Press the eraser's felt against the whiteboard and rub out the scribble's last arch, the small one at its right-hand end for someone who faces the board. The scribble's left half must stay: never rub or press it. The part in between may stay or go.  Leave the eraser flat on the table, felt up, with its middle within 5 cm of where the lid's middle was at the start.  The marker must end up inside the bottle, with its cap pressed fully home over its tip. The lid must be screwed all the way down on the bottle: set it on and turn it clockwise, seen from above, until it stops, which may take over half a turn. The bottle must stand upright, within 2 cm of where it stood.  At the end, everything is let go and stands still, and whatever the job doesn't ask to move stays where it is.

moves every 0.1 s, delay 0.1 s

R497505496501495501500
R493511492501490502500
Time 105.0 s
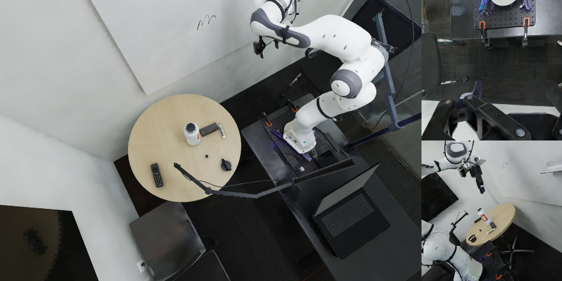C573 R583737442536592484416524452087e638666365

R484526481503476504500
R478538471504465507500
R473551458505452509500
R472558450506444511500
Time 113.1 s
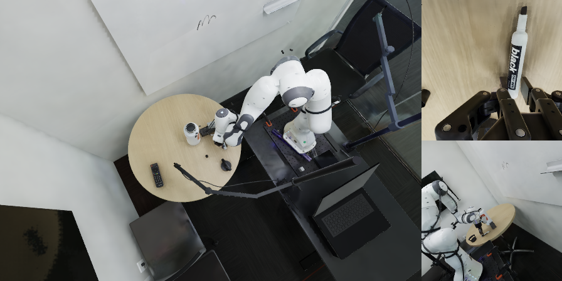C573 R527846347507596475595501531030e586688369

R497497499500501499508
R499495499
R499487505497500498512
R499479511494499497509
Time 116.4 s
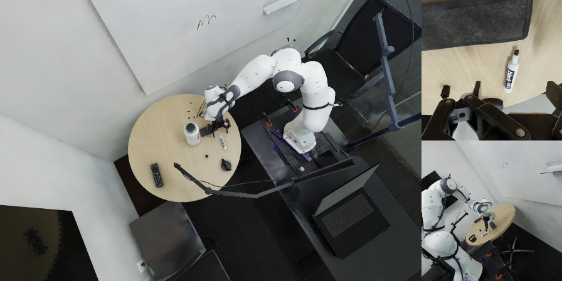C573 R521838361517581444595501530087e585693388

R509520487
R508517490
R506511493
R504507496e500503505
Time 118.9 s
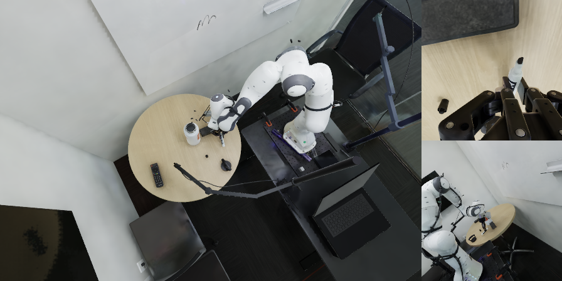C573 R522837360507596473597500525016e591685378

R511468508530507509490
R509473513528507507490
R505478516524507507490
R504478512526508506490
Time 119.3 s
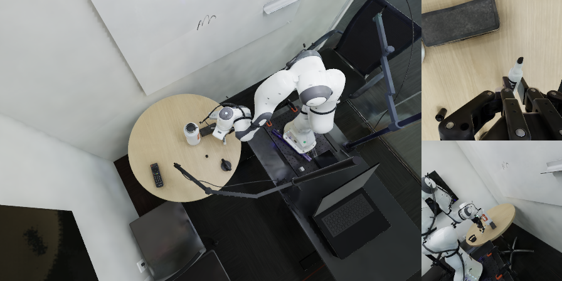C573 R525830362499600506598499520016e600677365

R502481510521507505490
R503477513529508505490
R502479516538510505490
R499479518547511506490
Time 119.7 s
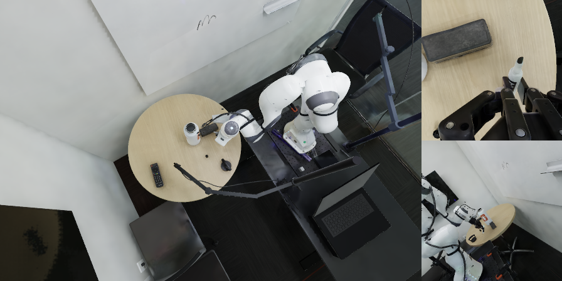C573 R527826364496595532599500514016e603676358

R494489514548510507490
R490502510545509506490e459540448
R487514509535508504490e455545453
R485522509526506503490
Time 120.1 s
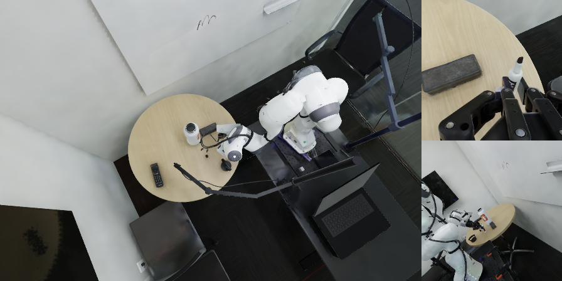C573 R531822367496572569600500505016e601680348

R485522508516504501490
R486517507510503501490
R488508504507502501490
R490502503505501501490
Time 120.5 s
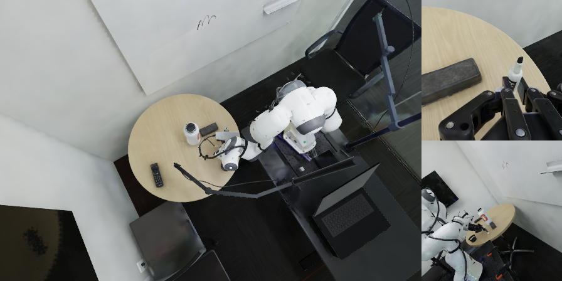C573 R529830369498561579600500502016e592689340

R491497502504501501490
R493495502504501501490
R494495502504501501490
R494495503504501500490
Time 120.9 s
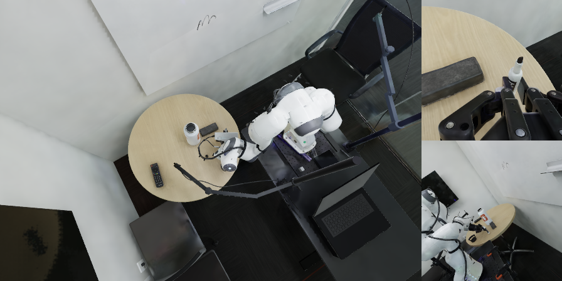C573 R528831369498561580600501502016e590690339

R494495503504501500490
R495497502503501500490
R497499501
R499500500
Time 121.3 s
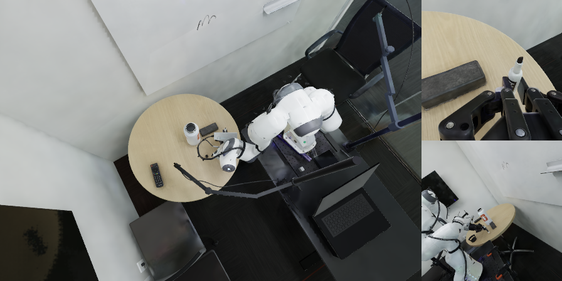C573 R527830369499558581600501501016e590691339

hold
hold
hold
hold
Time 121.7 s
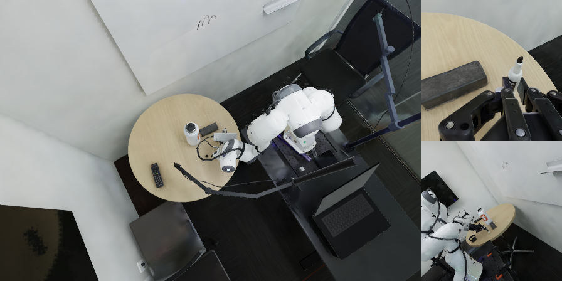C573 R527830369498557582600501501016e589692338

hold
hold
hold
hold
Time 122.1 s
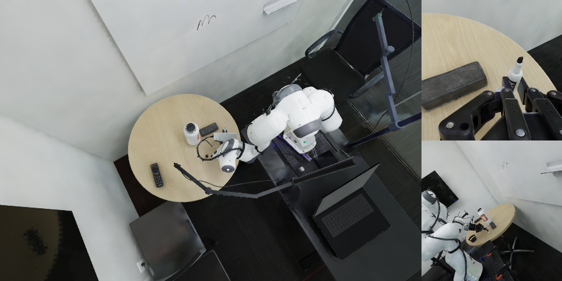C573 R527830370499557582600501501016e589692338

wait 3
R500500500
R500501500
R500503500
R500506500
R500508500
R500511500
R500511500
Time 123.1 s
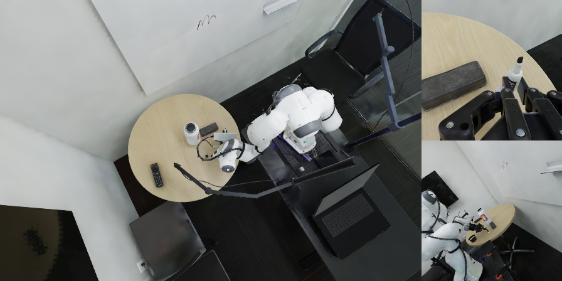C573 R527830369499558582600501500016e589692338

R499511500
R498510499
R497508498
R497507498499499501533
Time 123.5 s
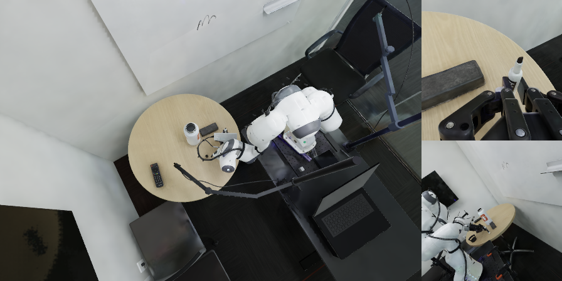C573 R528831370500557582600500500016e589693338

R497506498499499501533
R497506498499499501533
R497506499499499501525
R498501498500500501516
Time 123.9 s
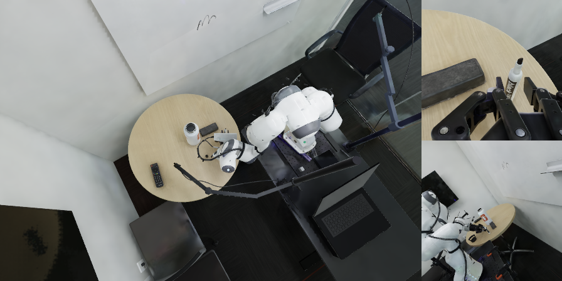C573 R528832369499558582600500501038e589693337

R498495498500500501507
R498482493
R500470488
R499460482498502501500
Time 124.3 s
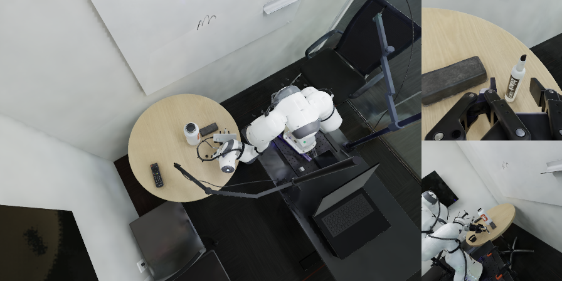C573 R526832368498558581600501501050e589693337

R500453477496504500500
R493461471488510500505
R486472466480516500505
R474490460470525503517
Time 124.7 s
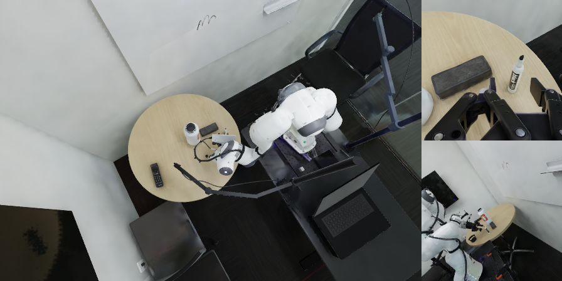C573 R524823360502564577600504495053e592689339

R463506456462531506513
R453518453456535512523
R448524451455536516514e477508537
R451528453460534518519
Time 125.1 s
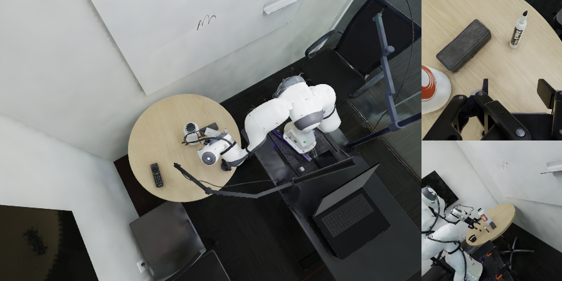C573 R512824346513589544592505461072e590688346

R456529454464532519511
R469529463474525515500
R481527470482519511500
R494524480490511506500
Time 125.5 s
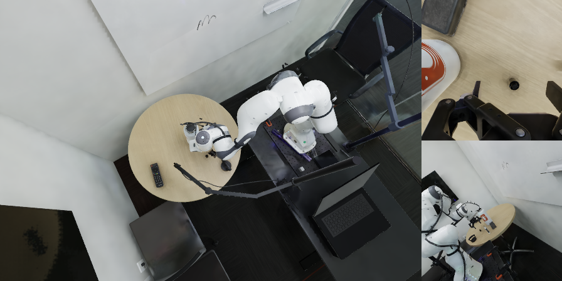C573 R498832335502600507575503434087e584691353

R501520487494506502500
R504514492497503500500
R505508496498502500500
R503503497
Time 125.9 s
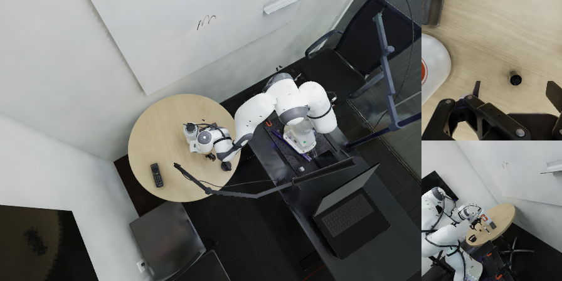C573 R496839332498600502571503430087e581695353

R503500497
R504499497
R504499497
R504499497
R504499498
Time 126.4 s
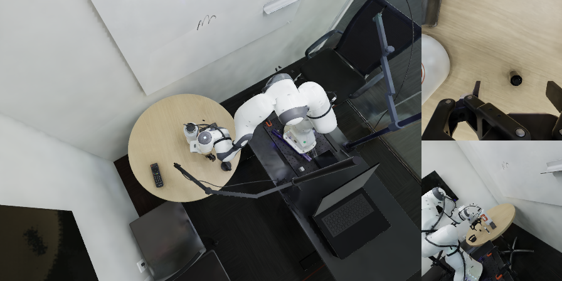C573 R496840331498600502570503429087e580695353

R504499499
R503499500
R503499501
R502498500
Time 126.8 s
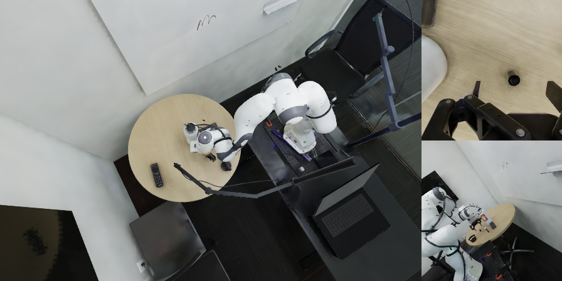C573 R497840331498600501570502429087e580695354

R501498500
R501497500
R501497500
R501497501
R501498501
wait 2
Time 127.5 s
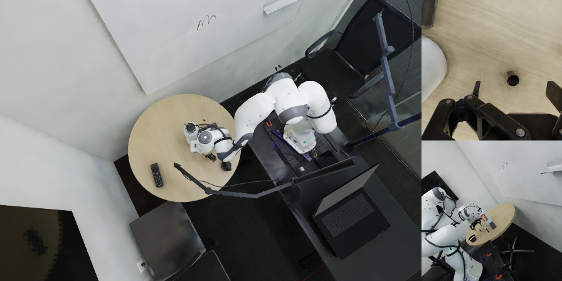C573 R497840331498600501570502429087e581695354

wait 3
R499502499
R499505498
R499510497
R499515496
R499519495
R498522494
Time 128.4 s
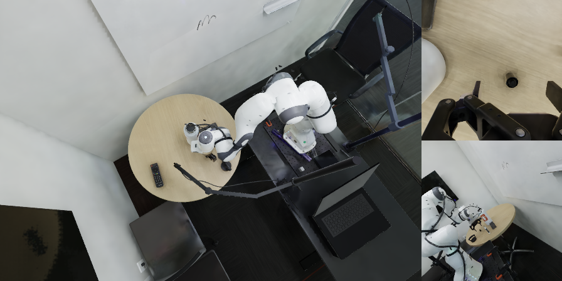C573 R498840331499600501570501429087e580695354

R497520494
R496517495
R494513495500500500460
R494511496500500500460
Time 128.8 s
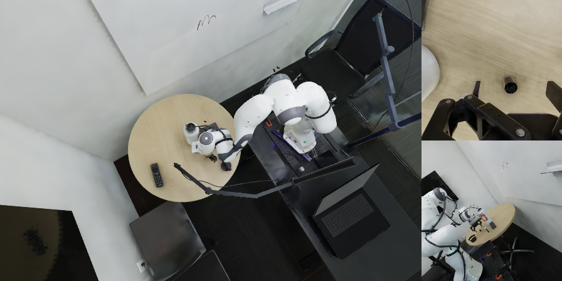C573 R499844330499600501570501428085e579696353

R493509496500500500460
R493509496500500500460
R493509496500500500460
R493509496500500500460
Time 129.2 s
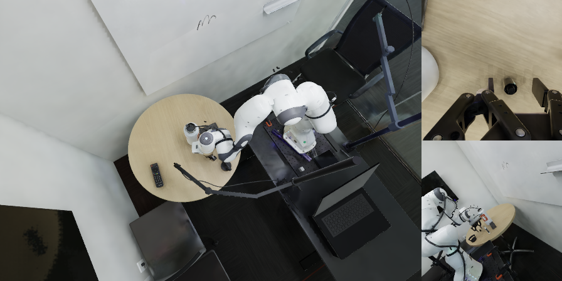C573 R499844330499600501570501428051e579697353

R493508496500500500460
R495506496500500500462
R496504497500500501472
R498501499500500500481
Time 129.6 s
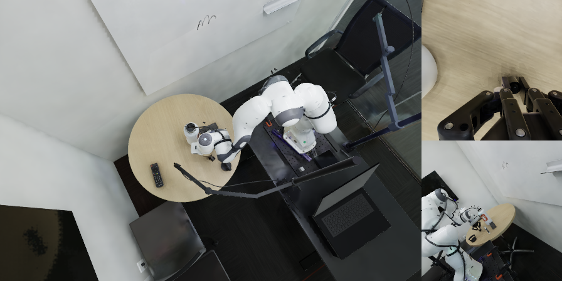C573 R497846330499600500570501428018e578699353

R500501500500500500482
R501501501500500500483
R502496501500500500482
R502492502
R508478509
R513465517
R526448533
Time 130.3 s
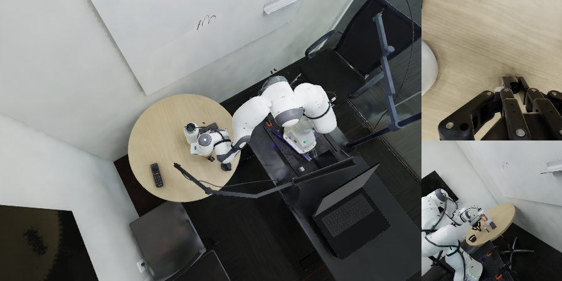C573 R496845329498600500570501428017e578698353

R539434548
R552424559
R560420564500498498490
R566421566500497498490
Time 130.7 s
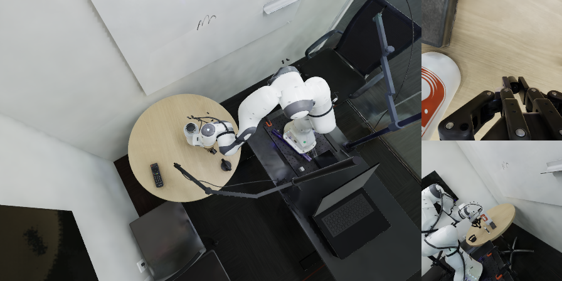C573 R501832340497600500568502427017e587688358

R569424566500497499490
R567438561500497499490
R564452557500497499490
R554471542500497499490
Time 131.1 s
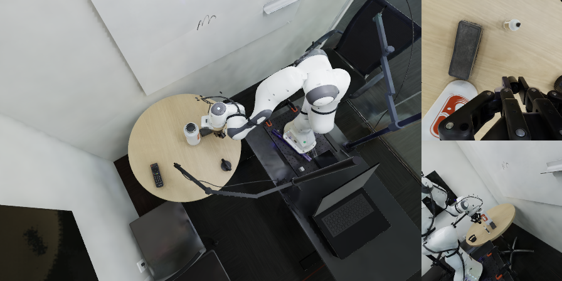C573 R514813359498600501568502427017e606674365

R543486530500497499490
R530493516500497499490
R520495507499497500490
R513494504499497500490
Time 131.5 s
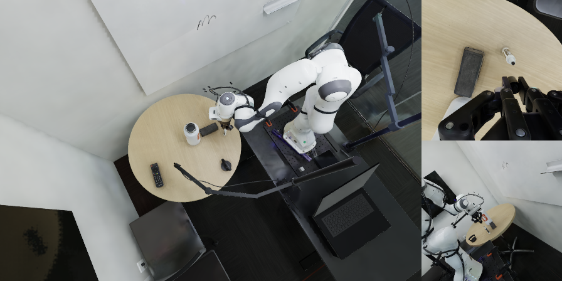C573 R524809368499600501568501427017e616670367

R510493504499497501490
R509492504
R509492504
R508492504
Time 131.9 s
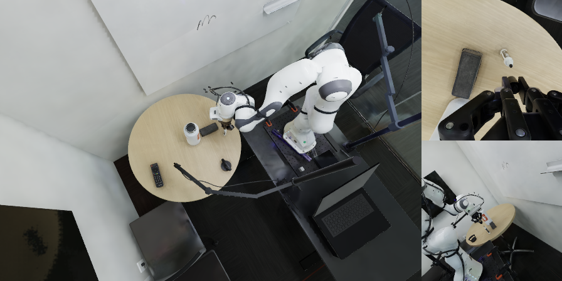C573 R525810368499600500569501428017e616670367

R506494503
R504496502
R502499501
hold
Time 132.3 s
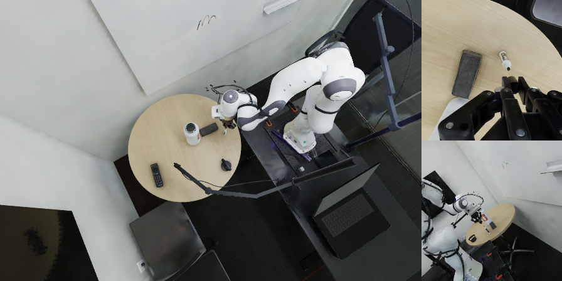C573 R527807369498600500570501429017e620669367

R499502500
R498502500
R497502500
R497502500
R497502500
R497502500
R497502500
R497502500
R498503500
R499504500
R501508501
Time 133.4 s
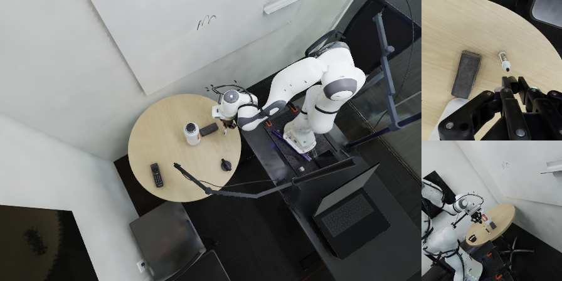C573 R527808369498600500571501429017e620669367

R502512502
R503515503
R504517503
R504514502
